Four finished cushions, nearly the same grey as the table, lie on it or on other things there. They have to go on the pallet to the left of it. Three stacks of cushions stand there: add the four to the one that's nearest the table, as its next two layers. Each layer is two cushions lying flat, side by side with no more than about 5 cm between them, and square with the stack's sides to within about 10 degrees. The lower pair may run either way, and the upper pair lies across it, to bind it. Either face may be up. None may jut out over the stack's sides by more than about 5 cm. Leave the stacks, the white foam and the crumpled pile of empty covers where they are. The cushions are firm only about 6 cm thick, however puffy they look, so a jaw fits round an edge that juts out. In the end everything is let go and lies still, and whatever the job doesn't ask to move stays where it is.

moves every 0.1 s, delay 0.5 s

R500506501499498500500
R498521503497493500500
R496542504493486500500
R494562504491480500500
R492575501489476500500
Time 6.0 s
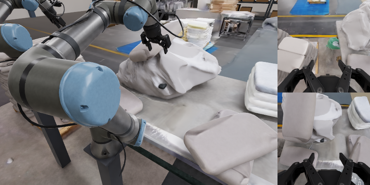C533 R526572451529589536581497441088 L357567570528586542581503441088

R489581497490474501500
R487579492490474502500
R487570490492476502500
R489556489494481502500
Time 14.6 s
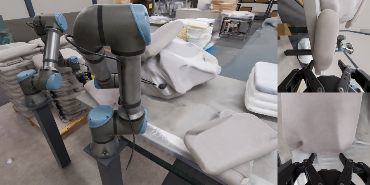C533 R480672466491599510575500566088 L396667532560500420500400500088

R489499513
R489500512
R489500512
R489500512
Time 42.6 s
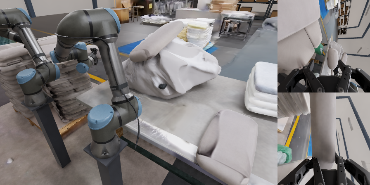C533 R414612570508500600500400500051 L267609621591540513540409504087

L572500461496514481500
L533500481498506491500
L508500495
hold
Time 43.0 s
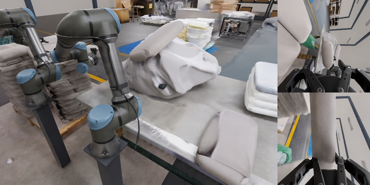C533 R414612570508500600500400500051 L301615611598518490518402498087

hold
hold
L515502495
L543504486499498498500
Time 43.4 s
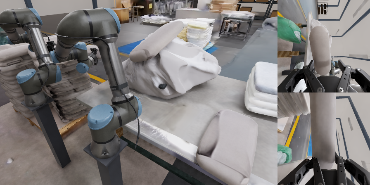C533 R414612570508500600500400500051 L325615599596497473497400500087

L555505481499498498500
L537503487
L512501495
hold
hold
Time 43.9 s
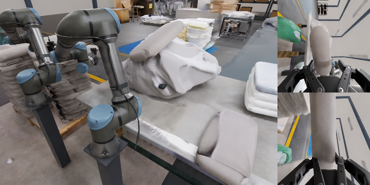C533 R414612570508500600500400500051 L330616597597496474496400501087

hold
L500500500500500500460
L500500500500500500460
L500500500500500500460
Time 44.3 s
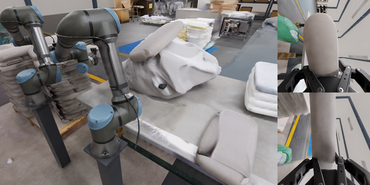C533 R414612570508500600500400500051 L339617594597494476495400501087

L500500500500500500460
L500500500500500500460
R499500500500499500460 L500499500500500500460
R499500500500499500460 L500499500500500500460
R499500500500500500460 L500499500499500500460
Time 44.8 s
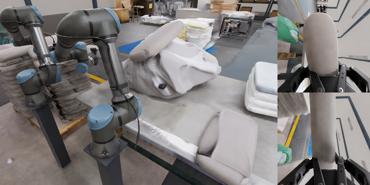C533 R414612570509500600500400500050 L340617594597494476495400501054

hold
hold
hold
hold
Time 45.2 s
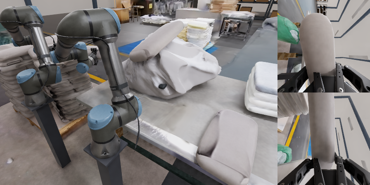C533 R414612570509500600500400500047 L339617594597495476495400501048

hold
hold
hold
hold
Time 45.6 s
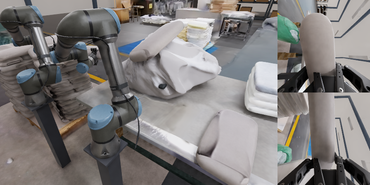C533 R414612570509500600500400500047 L340617594597495476495400502047

R499499500500499500540
R499499500500499500540
R499499499500499500540
R501499498500501500531 L500500500500500500460
R500499497500501500518 L500500500500500500460
R500499496500500500505 L500500500500500500460
R499500492
R499500488
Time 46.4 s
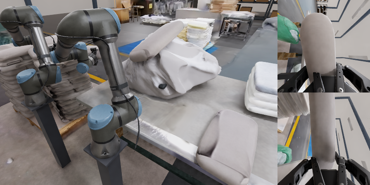C533 R414612570508500600500400500063 L340617594597494476495400502050

R498500486
R499499486
R499499491
R500499492
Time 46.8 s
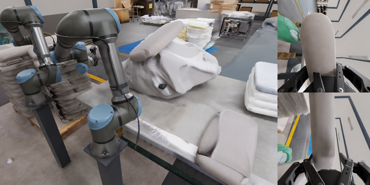C533 R414612569508500600500400500087 L340617594597494476495400502050

R500499492
R499500490
R499499491
R499500492
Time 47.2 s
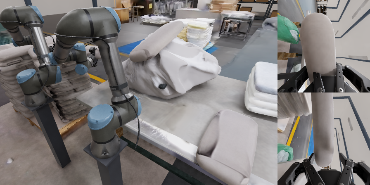C533 R414612564508500600500400500087 L340617594597494476495400502050

R500499492
R499500493
R500498494
R500498495
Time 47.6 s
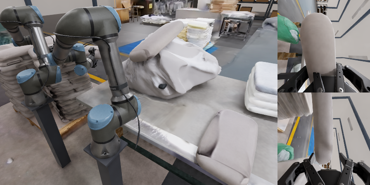C533 R413612561508500600500400500087 L340617594597494476495400502050

R500497496
R500498496
R500498496
R500498496
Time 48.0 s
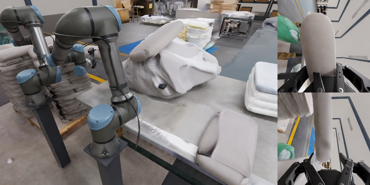C533 R413612559508500600500400500087 L340617594597494476495400502050

R500499498
R500495495
R500493492
R499493493
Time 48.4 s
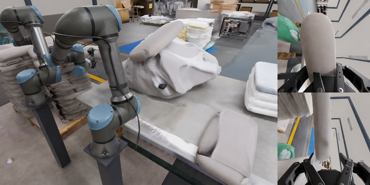C533 R413611557508500600500400500087 L340617594597494476495400502050

R500497497
hold
hold
hold
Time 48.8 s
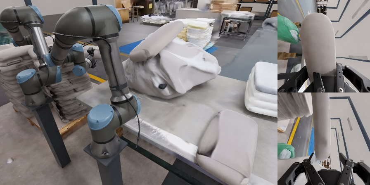C533 R413610556508500600500400500087 L340617594597494476495400502050

hold
L494501504500497501490
L477504516500487503490
L451507530500473507490
L424509541499461509490
L402507542498454509490
L389503536498452507490
L388499524499455505490
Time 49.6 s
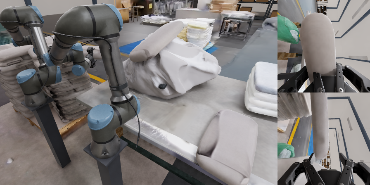C533 R413609554508500600500400500087 L338617595597495478495400502050

L403496512500463504490
L434496504500475502490
L470498500500489501490
L492500500
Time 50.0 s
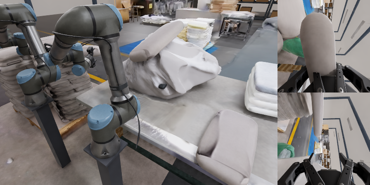C533 R413609554508500600500400500087 L305620610594506533505400504050

hold
hold
hold
hold
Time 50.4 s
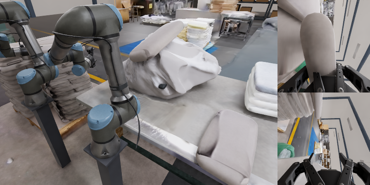C533 R413609554508500600500400500087 L279618613577509563507400506050

R505496502501502500500
R522483506503507501500
R547464512507515502500
R574444514510523503500
R597432509512530504500
R617424499512536506500
R631422485511540509500
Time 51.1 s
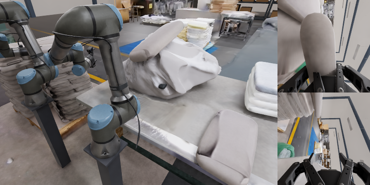C533 R415607555511499599500400499087 L278618613577509563507400507050

R638424469510543512500
R589453474506528509500
R587459464506528511500
R592461451506531514500
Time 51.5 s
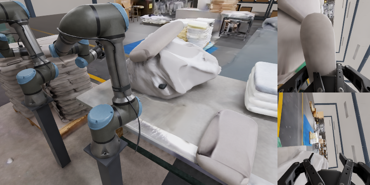C533 R442589559539489592502401487087 L278618613577509563507400507050

R620450427508540521500
R603461422507536524500
R585469424507531525500
R567477430507526525500
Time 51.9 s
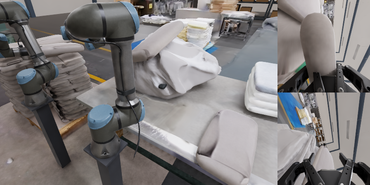C533 R484566550576488564505403475087 L278618613577509563507400506050

R550483440507520522500
R536487451507515519500
R523490465505510514500
R513493479504506509500
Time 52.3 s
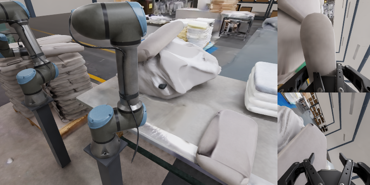C533 R521551526597506524515409462087 L278618613577509563507400506050

R505497492502503504500
R501499498
hold
hold
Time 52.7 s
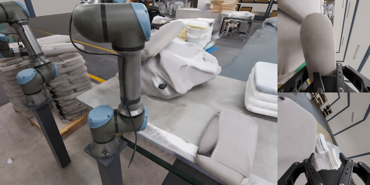C533 R539545505595531502528418450087 L278618613577509563507400506050

hold
R503502499499501501500
R512506492499504503500
R525512482499508507500
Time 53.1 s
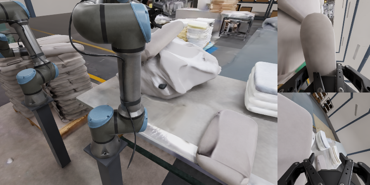C533 R542543501593537499530421446087 L278618613577509563507400506050

R538518471500513511500
R548523461501516515500
R554526453503519518500
R558529447505520520500
R560530443507520522500
R562530439510520522500
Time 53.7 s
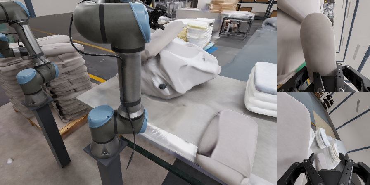C533 R547546497591542492531422445087 L278618613577509563507400506050

R562527438513519522500
R562524436516518520500
R562519436518516518500
R561514434520514514500
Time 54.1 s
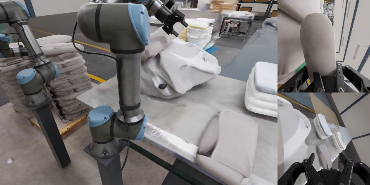C533 R567555479575562475534433434087 L278618613577509563507400506050

R559508434521512511500
R556503434521510507500
R552498435520509504500
R547495438518507501500
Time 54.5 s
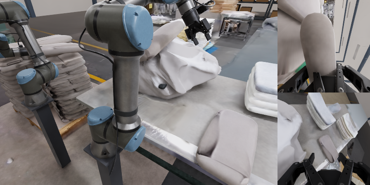C533 R592566453545585474531458415087 L278618613577509563507400506050

R539493443516505499500
R531493451513504498500
R523494462509503498500
R514496476505502499500
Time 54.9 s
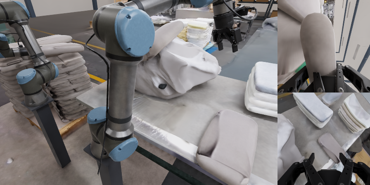C533 R610568433534594490522482404087 L278618613577509563507400506050

R507498490
R502500498
hold
hold
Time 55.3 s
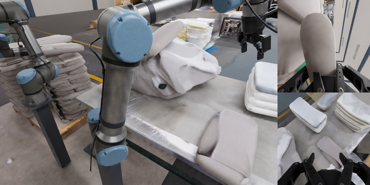C533 R624565413534594506516500401087 L278618613577509563507400506050

hold
R505507503500498500500
R518526512500493500500
R535555523499486501500
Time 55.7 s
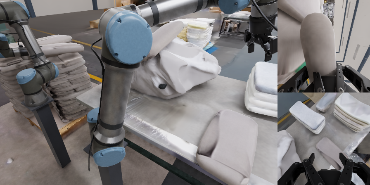C533 R626564408535593508514503401087 L278618613577509563507400506050

R550585533498480501500
R556608539498476501500
R554626541499473501500
R546636540499471500500
R535639536499470499500
R524632530500472499500
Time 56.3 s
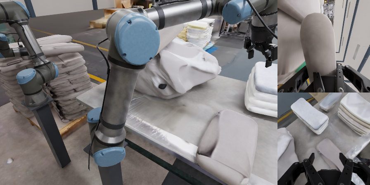C533 R634576414533594511525503403087 L278618613577509563507400506050

R513617524500476499500
R506592517500482499500
R501559509500489499500
R500527505500495500500
